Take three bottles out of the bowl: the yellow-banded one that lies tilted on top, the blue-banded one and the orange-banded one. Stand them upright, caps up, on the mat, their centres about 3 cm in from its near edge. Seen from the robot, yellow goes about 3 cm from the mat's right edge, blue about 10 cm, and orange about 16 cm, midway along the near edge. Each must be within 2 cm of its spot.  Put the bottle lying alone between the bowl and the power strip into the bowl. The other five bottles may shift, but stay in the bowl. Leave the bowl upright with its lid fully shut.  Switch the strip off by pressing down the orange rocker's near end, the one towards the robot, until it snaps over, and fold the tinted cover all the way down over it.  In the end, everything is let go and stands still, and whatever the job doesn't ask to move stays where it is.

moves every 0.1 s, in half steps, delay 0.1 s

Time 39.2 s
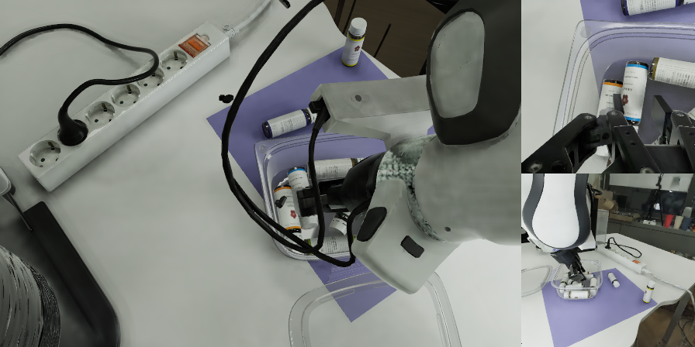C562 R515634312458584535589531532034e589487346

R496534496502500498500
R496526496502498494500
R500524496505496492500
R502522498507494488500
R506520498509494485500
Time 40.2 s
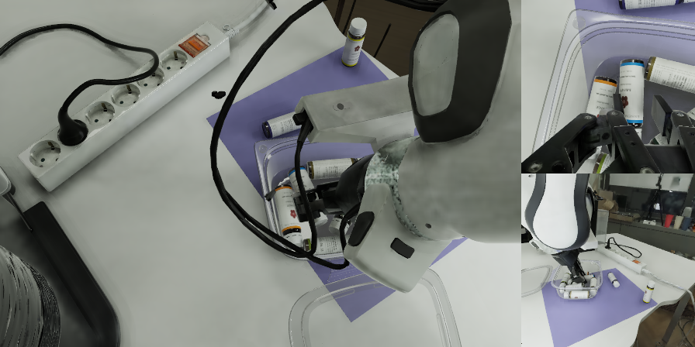C562 R516636313465587535590521538034e585488347

R506500498507498490500
R504500498506500494500
R504500498506500494500
R504500498506500496500
R502502498506500496500
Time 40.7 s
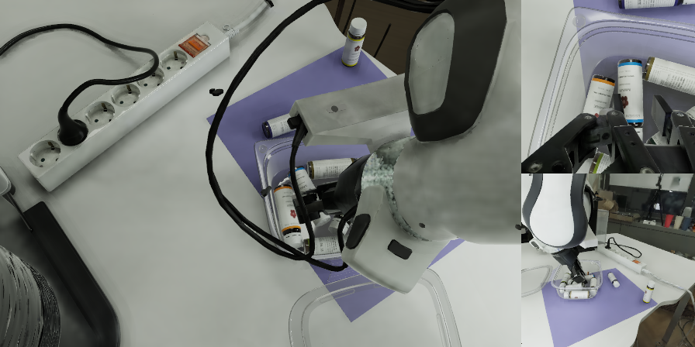C562 R517636313467587536590518539034e584487348

hold
hold
R498504498
R496506498
R496508500
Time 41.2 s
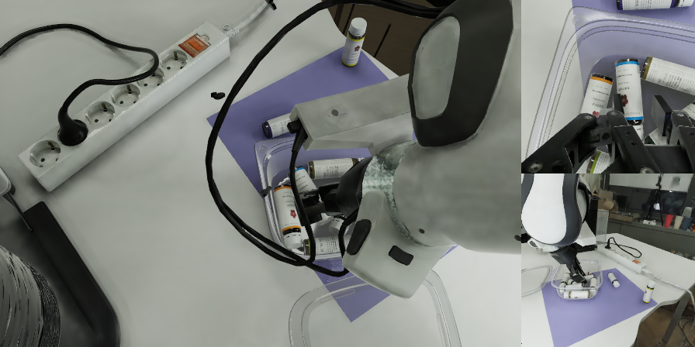C562 R517635313468587538591516539034e584488348

R496508500
R498506500
R498504498
hold
hold
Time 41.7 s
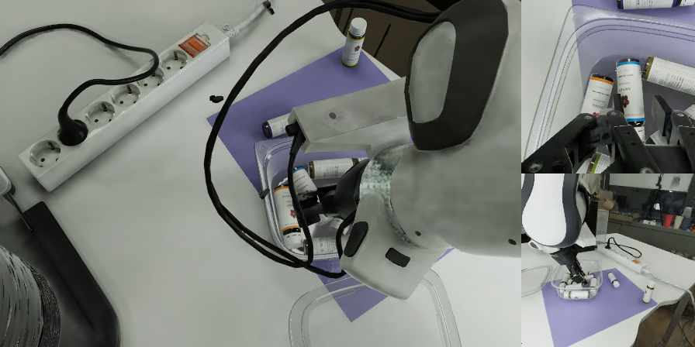C562 R517637313468587538591516539034e583488347

hold
hold
hold
R498500500500500500467
R494500498500500500467
R494500498500500500469
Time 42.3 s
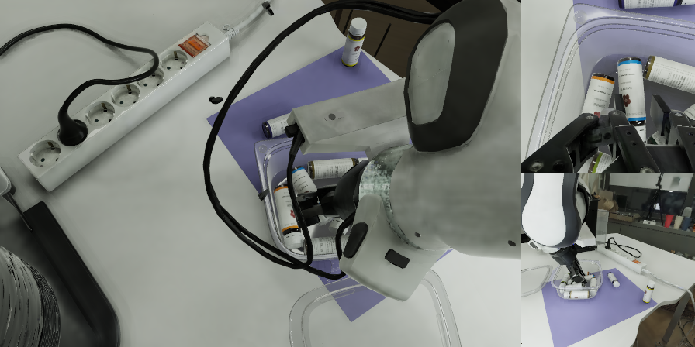C562 R517636313468587538591516539023e583488347

R496502500500500500478
R498502502500500498479
R498502502500500498479
R498492502
R498482500
R500446500500502500490
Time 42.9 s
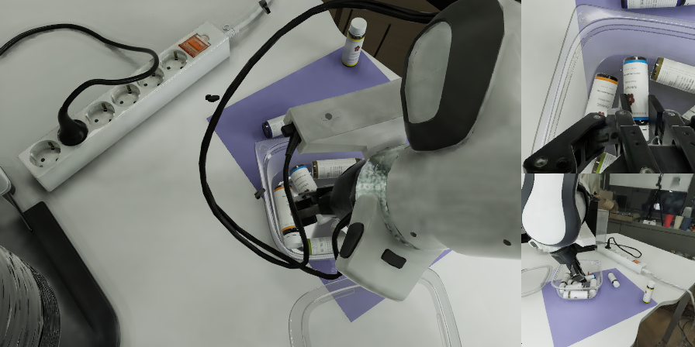C562 R516636313468587538591516539022e584487348

R502410500
R506398504493512510490
R509400509487522517490
R519416519482532525490
R522432527482538531490
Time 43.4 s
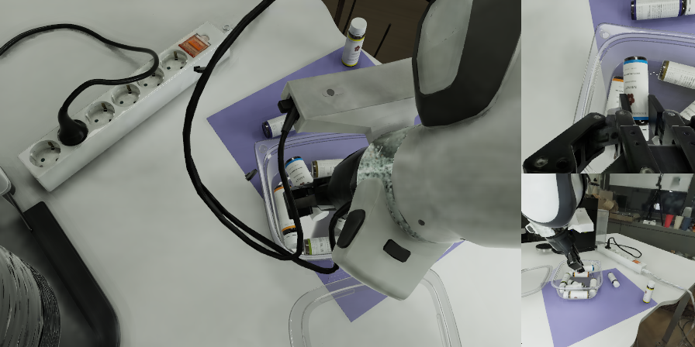C562 R514625310467587536592521533022e585483351

R524440530482538535490
R522444527479538539490
R520448529479538539490
R520452529477538539490
R522458533476538539490
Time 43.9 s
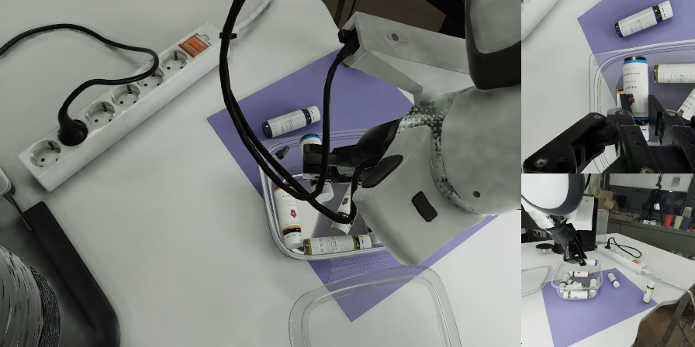C562 R516617313459584537591541507022e592477354

R524462538476538539490
R528468540474538538490
R531470542474538538490
R531474544474536536490
R533474546474536536490
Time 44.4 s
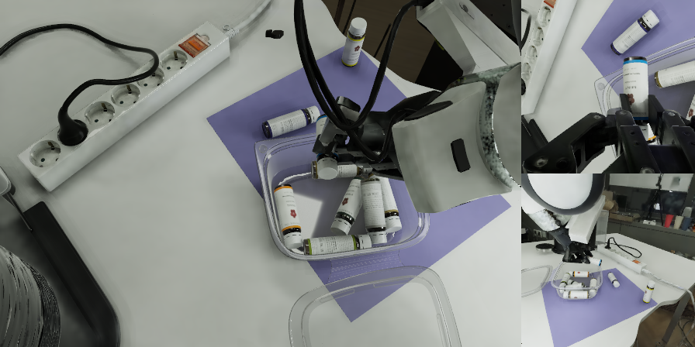C562 R519613318449577538576561477022e598473355

R533474546474536536490
R531474548476538537490
R531472548476538539490
R531470548477538539490
R529470548477538539490
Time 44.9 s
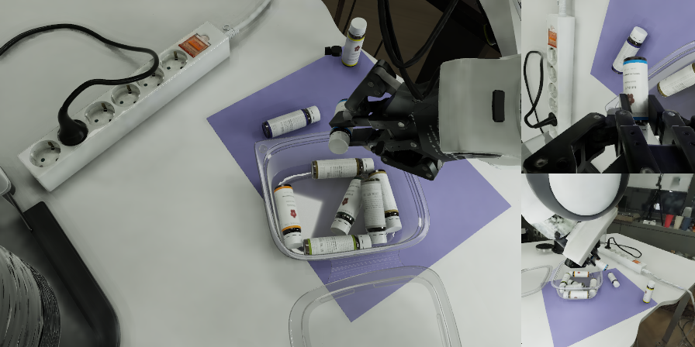C562 R524612325443571541553570452022e603471356

R529470546476536539490
R527472546476536539490
R527472548476536539490
R527474548476536539490
R525476546476536539490
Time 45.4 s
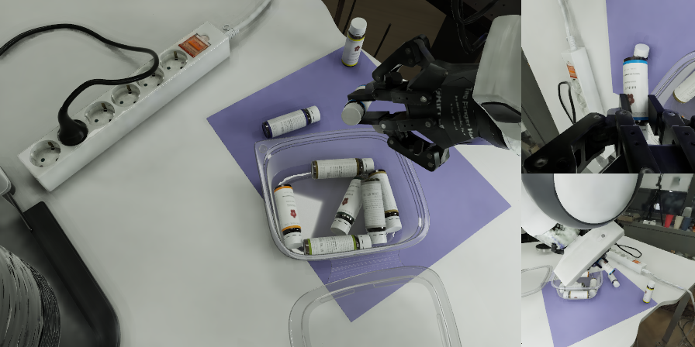C562 R529611332440564547523571433022e607471356

R525480544476536539490
R523484544477536539490
R523490544477536539490
R523496544477538539490
R525502544477540539490
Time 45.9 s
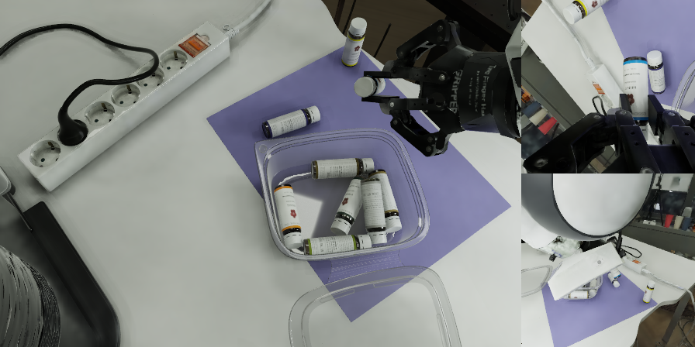C562 R533610338438558553492562422022e610471355

R523508542477540539490
R524512540477540539490
R522516539477540539490
R520516537479540539490
R518516535479540539490
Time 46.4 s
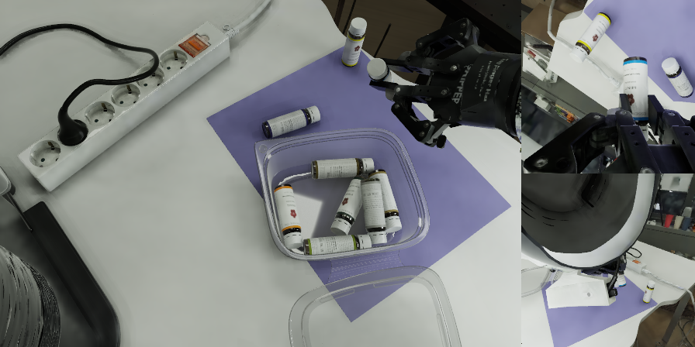C562 R537613343440553560463548420022e612474351

R516514531479538539490
R514514529479538541490
R514514529479538541490e528530470
R514514529479540541490
R514514527479540541490
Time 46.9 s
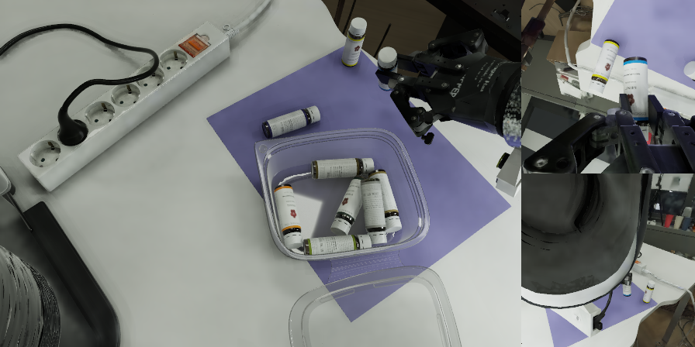C562 R541618349446550568436528428022e614479346

R512514527481538541490
R509514523484532537490
R505514518488526531490
R501514514490520525490e542534475
R497508510493514520490e548532477
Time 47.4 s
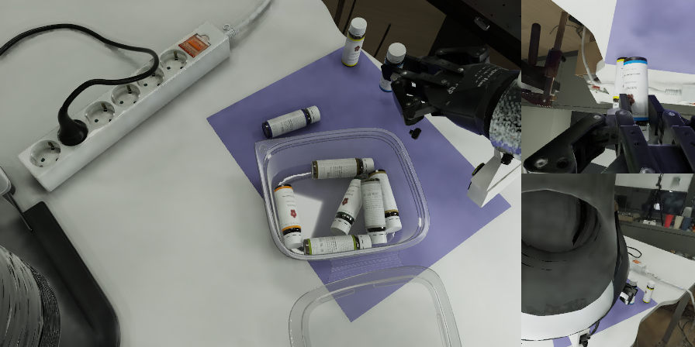C562 R545623354453548574418507443022e617484342

R496508504495506516490
R494512498497502512490
R492516497497500508490
R490516497495500508490e537530482
R490512499496500506490e539528486
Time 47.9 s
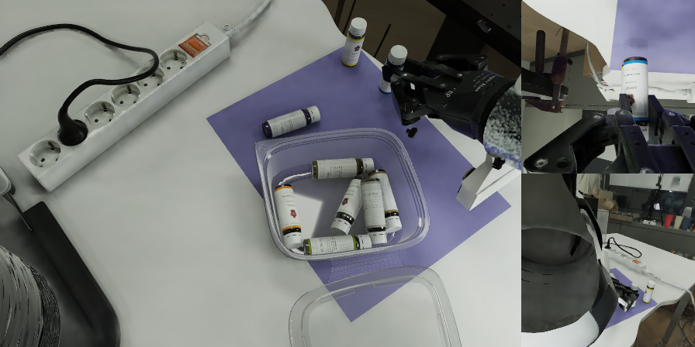C562 R545626355454547575416503446022e622489338

R490504497498498506490
R492498497
R492496495
R490494497
R490494497
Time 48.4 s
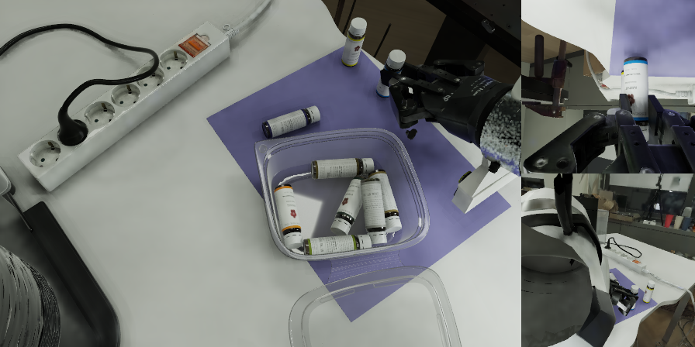C562 R545627355452546575416501446022e625492337

R492494497
R498496500
hold
R504500504
R504502504
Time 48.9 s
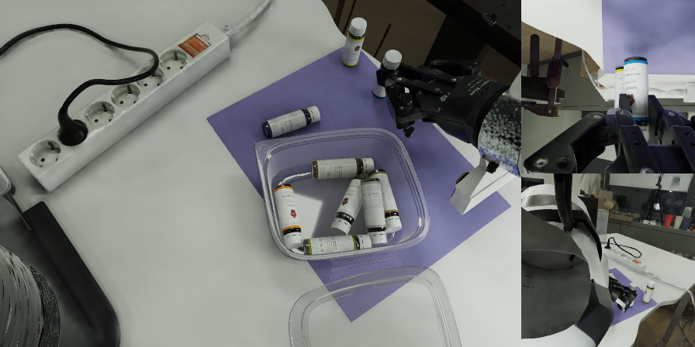C562 R544626354452546574416500445022e626492337

R502502506
R502500504
hold
hold
hold
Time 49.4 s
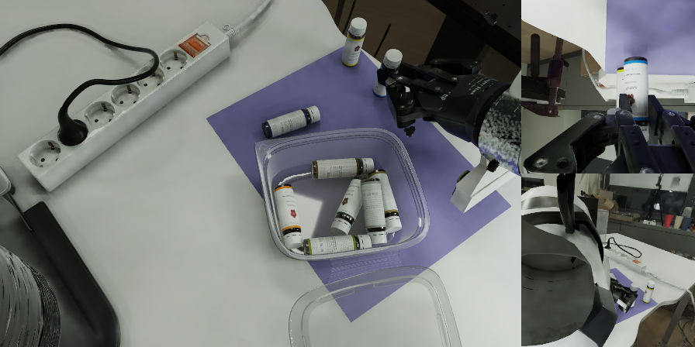C562 R544627355452546574416501445022e627492337

hold
R500504500
R500508500
R500512500
R500516500e521524489
R500516500e525526490
R498510500
R498506500
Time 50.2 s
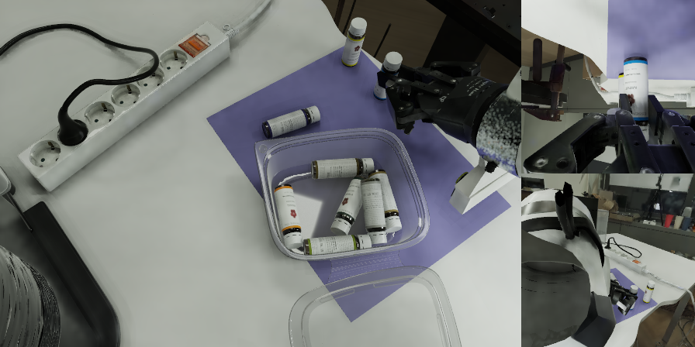C562 R545628355453547574416500446022e628494336

R496504498
R496502498500500500514e522516495
R496502498500500500511e522516495
R496502498500500500521
R498502500502498502515
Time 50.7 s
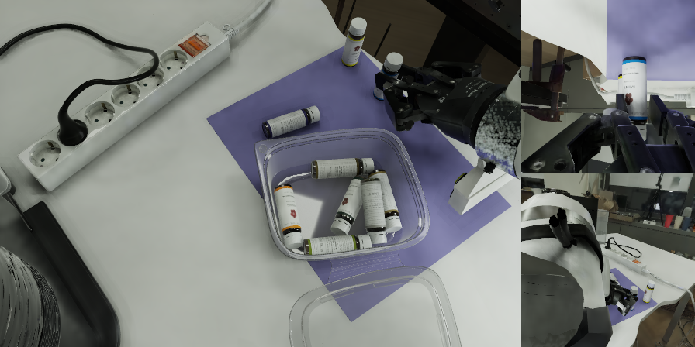C562 R544628355452547574416500446035e631496336

R500502500502500500510
hold
R500486496e518498505
R501472492e519486513
R503440486500498498500
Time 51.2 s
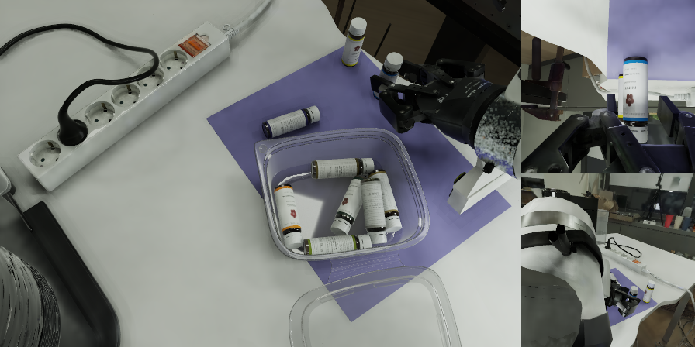C562 R544628354452547575416500446044e633496336

R509416487502496498500
R511412489507490488500
R511416491511484479500
R502428494516476471500
R494438496520470467500
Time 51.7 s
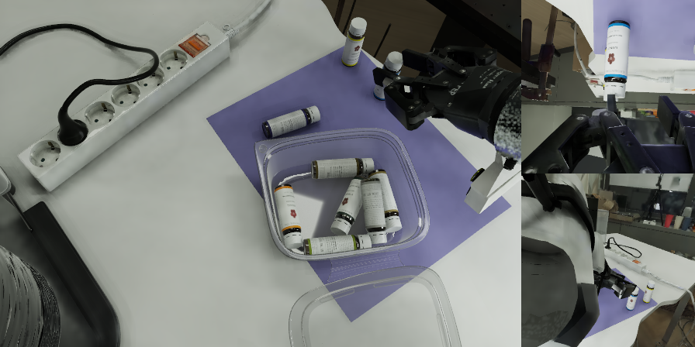C562 R542616349448546572421507439044e637491340

R490446495522466465500
R489452491522464465500
R487460487522464463500
R485466483520464463500
R483476477520462463500
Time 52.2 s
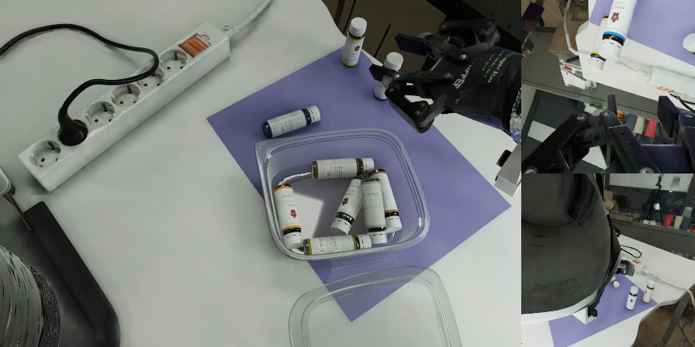C562 R538610347443547568438530427044e634484344

R480484475518462463500
R476490470519462461500
R474494470519464461500
R474496466519464461495
R474496462518462463495
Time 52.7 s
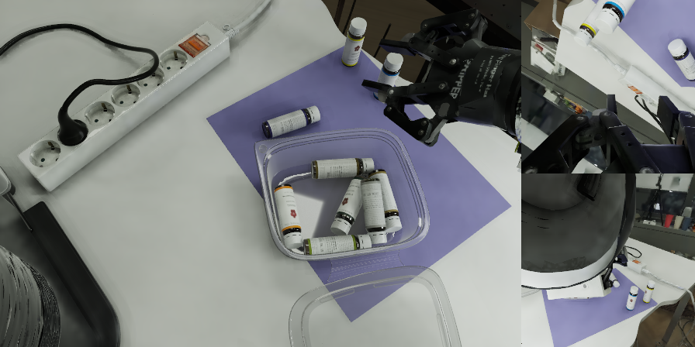C562 R534608342438550561465551422044e630480347

R473496456518462463494
R473496454518462463500
R473496454518462463500
R471494454518460463500
R471494454518460463500
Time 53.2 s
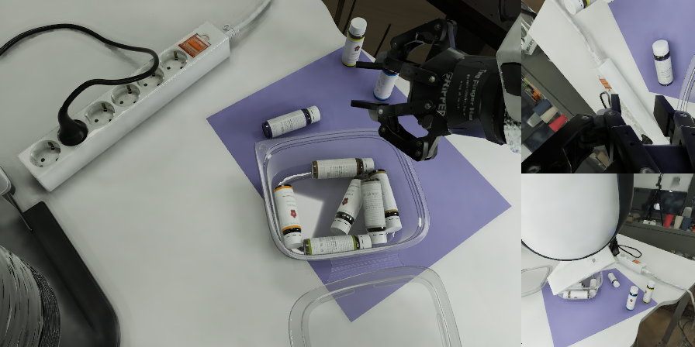C562 R528608335437557553499568426038e624478348

R473494454518460463500
R473494452518460465500
R473492452518460465500
R471492452518460465494
R471492452518460465494
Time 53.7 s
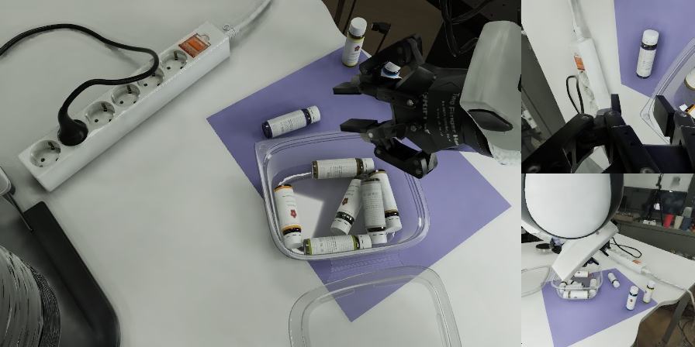C562 R522609327439564546531574440036e617477349

R469490454518460465494
R469490454518462465500
R471492454518462465500
R473494454518462465500
R479500457518464465500
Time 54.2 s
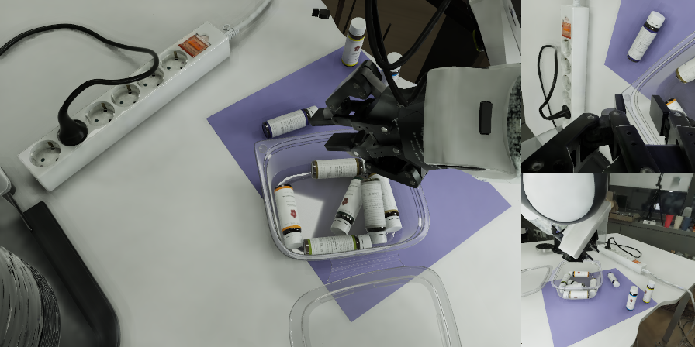C562 R516609320442570541559571462030e610476349

R482506461518464465500
R484514463518464465500
R486522465518464465500
R486530469518464465500
R486538469518464465500
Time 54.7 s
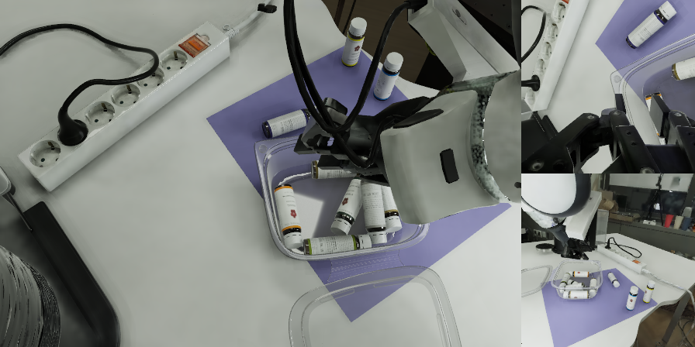C562 R513612315449577539580559488030e603477349

R484544471518464467500
R484548471518464467500
R484556475514472475500
R485560477509482483500
R487560479505490488500
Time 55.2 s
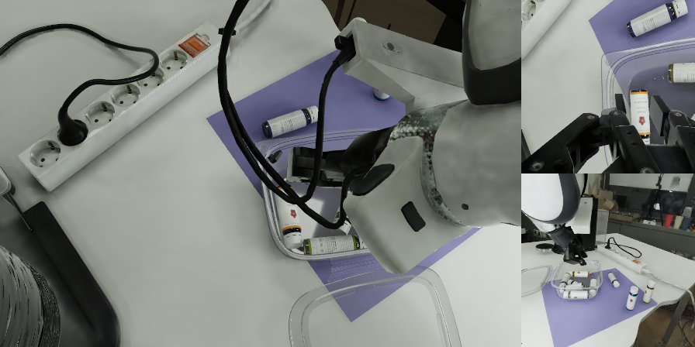C562 R512619312456581538589544510030e596481348

R489556481503492492500
R491540483500496494500
R493530486
R493524486
R495522486
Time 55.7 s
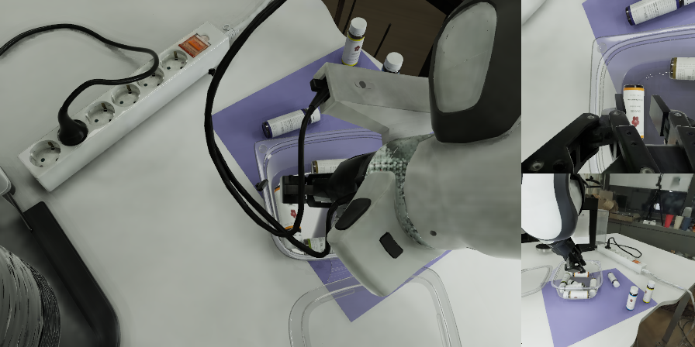C562 R511628311457582539590540516030e593487344

R495522488
R495524488
R495524490
R495522490
R497516490
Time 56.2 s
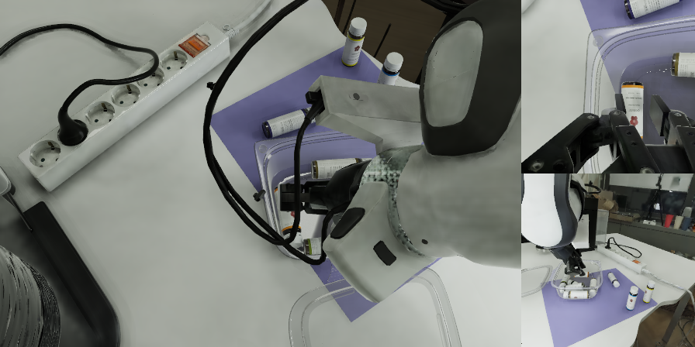C562 R510632311457582539590539517030e592490342

R497510488
R497506488
R499504488
R499502490
R499502490
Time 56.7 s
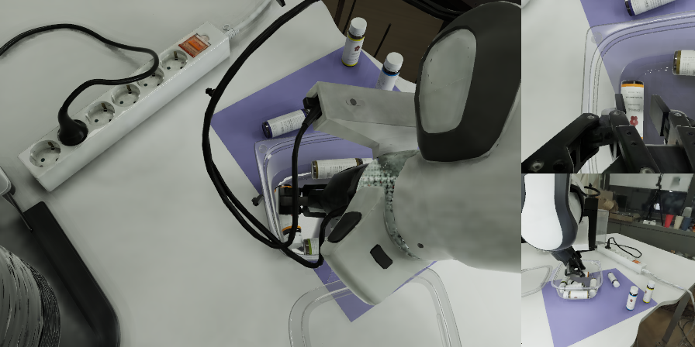C562 R510633310457582538590539517030e592491342

R499502492
R498502496
hold
hold
hold
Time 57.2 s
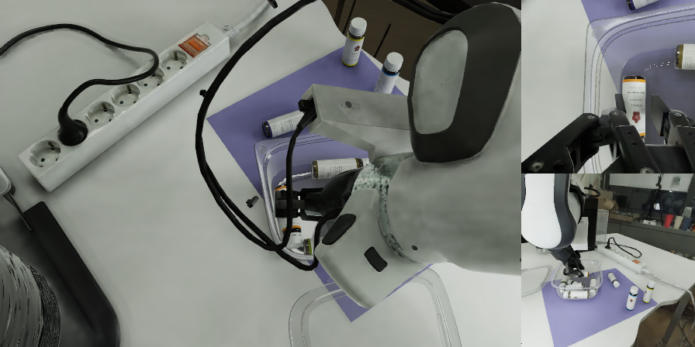C562 R509633310459583537591539515030e590491342

hold
hold
hold
hold
R498500502
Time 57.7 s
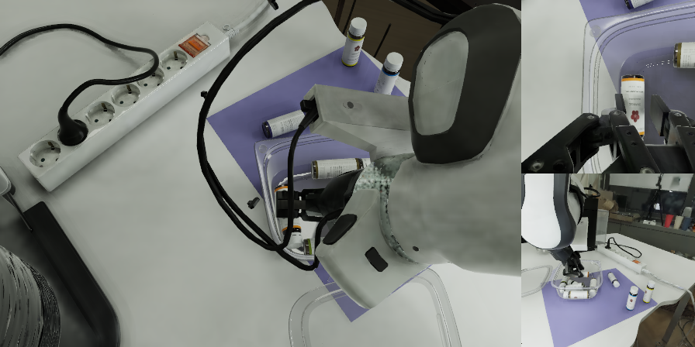C562 R510633309459583538591539514030e590491342

R496502500
R496502500
R494504500
R492506499
R492506499
R494508500
R494510500
R496512500
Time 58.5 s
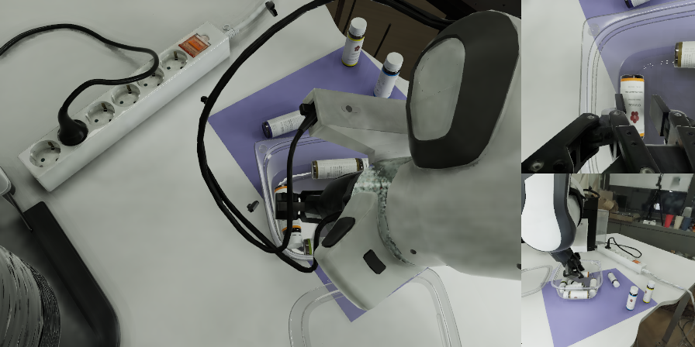C562 R510635310458583538591539515030e590492341

R496512500
R496512498500500498500
R498514498
R498514498
R500516500500500496500
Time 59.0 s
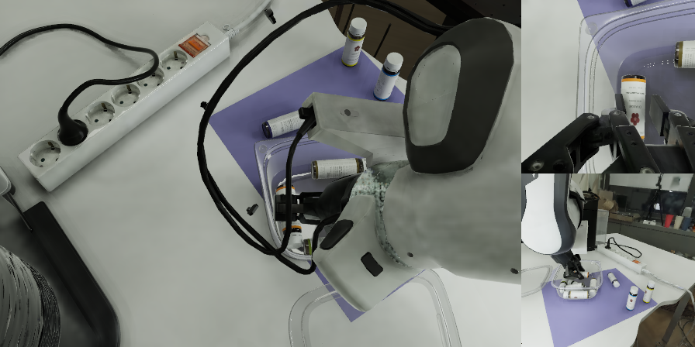C562 R509636310458582538591539515030e590493341

R502514500501504492500
R506514502501506488500
R508512503501508486500
R510512505503508482500
R508512505503504484500
R506510504503500488500
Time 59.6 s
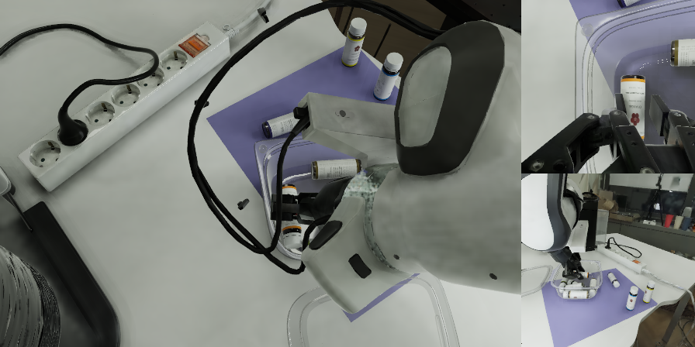C562 R510636310463584540593536510030e588493342

R504510504503498490500
R504510504503496492500
R504510504503496492500
R504510504503496492500
R504510504503498492500
R504510504503498492500
R500504502503498492470
R498500500503496492470
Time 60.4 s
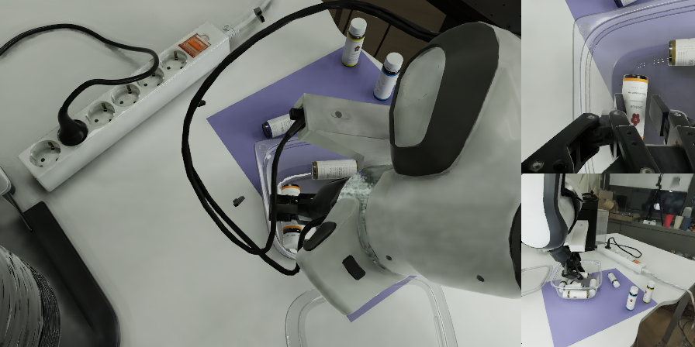C562 R510636310465584541594534509029e587493342

R498500500502496494473
R500502502502496494479
R500502502502496494479
R500502502502496494479
R500490502502496494490
R500480502502496494490
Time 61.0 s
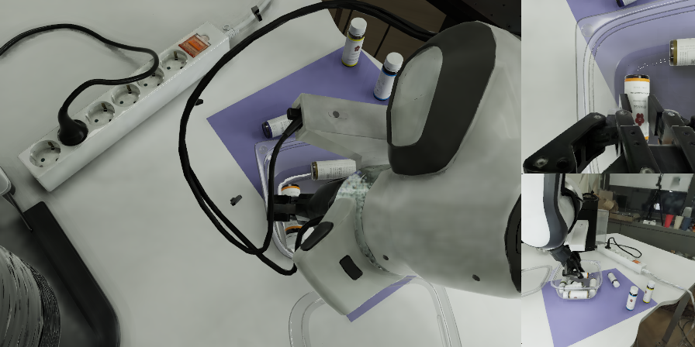C562 R510636310466585541594534509021e587493343

R502442502500498496490
R502404502500500498490
R506390504494512508490
R511390511489520517490
R521406519484530527490
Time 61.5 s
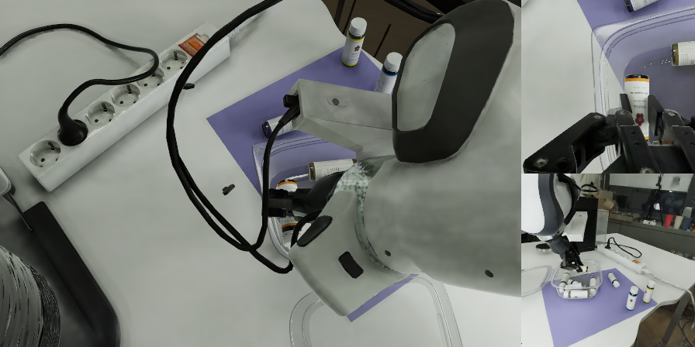C562 R508628308465585540593535506022e588489344

R526422528484536533490
R532436530484536537490
R532442532481536539490
R536450536481536541490
R538454538479536541490
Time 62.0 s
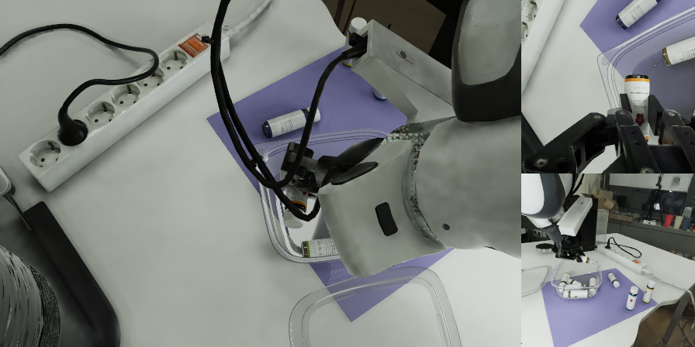C562 R511616310456580540581554479022e597482347

R541460541477536541490
R545466541477536541490
R547470543476534539490
R549472543476534539490
R549474545477534539490
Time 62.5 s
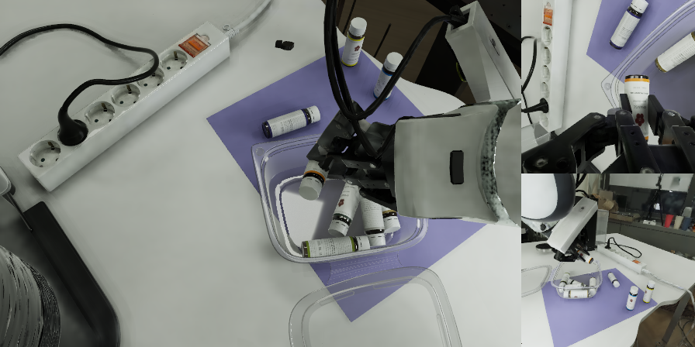C562 R518612315447573543557568454021e607479347

R549474545477536539490
R547472545477536539490
R547470547479536539490e539474524
R545470547479536541490
R545470547479536541490
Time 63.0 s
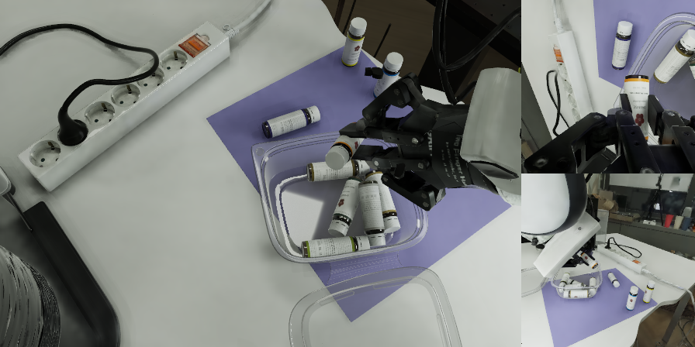C562 R526612320441567546530571436021e614478347

R543474545479536541490
R541476543479534539490
R539484543479534539490
R537490542479536539490
R535498542479538541490
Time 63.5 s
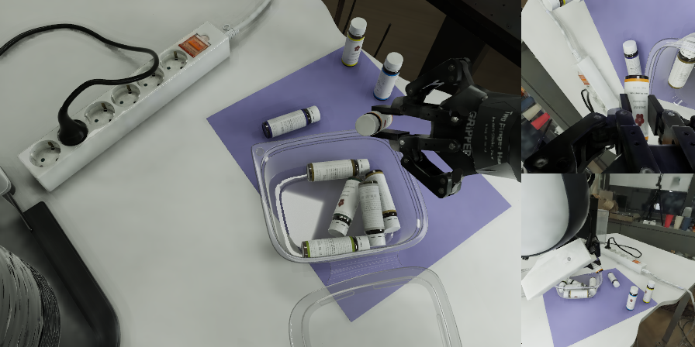C562 R534610326437558553495564423021e621478347

R535506542481540541490
R534512540481540541490
R532516536481538541490
R530518532481538541490
R528520528481538543490
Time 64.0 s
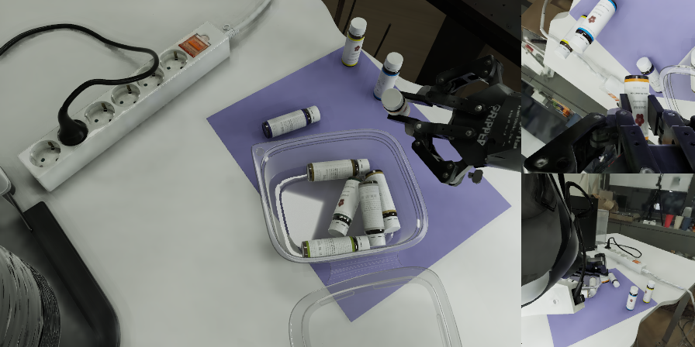C562 R542614333439551561462548421021e628483344

R526522526481538543490
R527522524483538543490
R529524522483538543490
R529524522483540543490
R529524520481538543490e520548475
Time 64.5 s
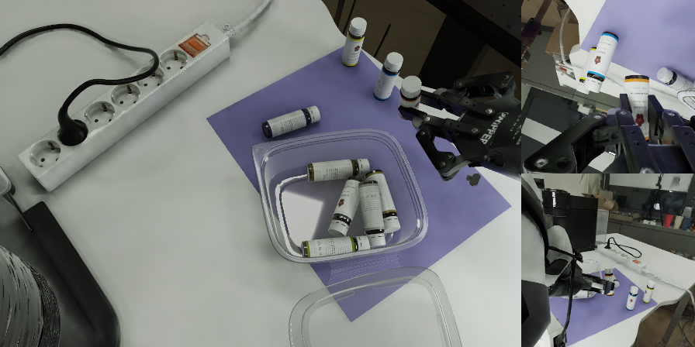C562 R548620338444545569434526430021e633491339

R529524520481538541490
R519514513488528529490
R515514511490522523490
R511514509493518520490
R511514509493518520490
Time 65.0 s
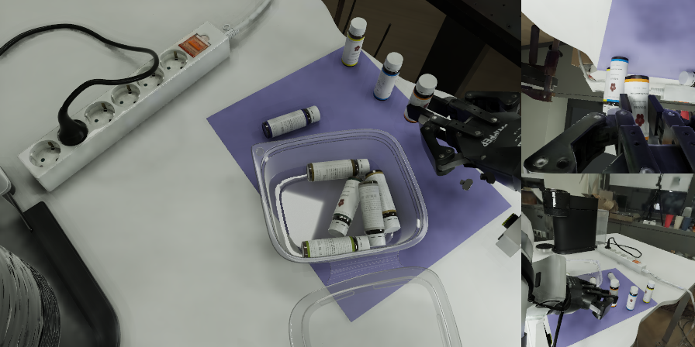C562 R551625340448542574421508440021e635498336

R511512509495514516490
R508512505497510512490
R504510502499508508490e516526493
R502510500500506504490e518526493
R500510500
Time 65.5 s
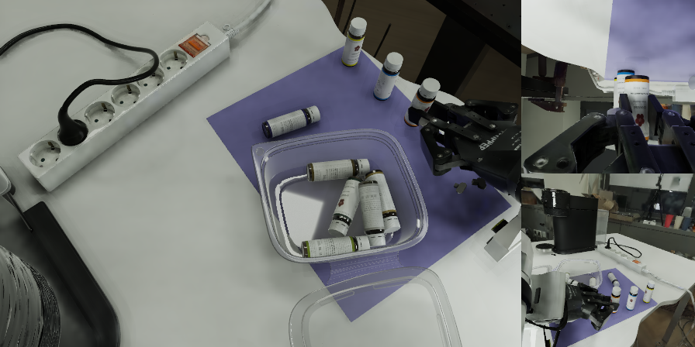C562 R553630341451541577416501446021e637502334

R496504500
R496498498
R496494498
R496492496
R496490496
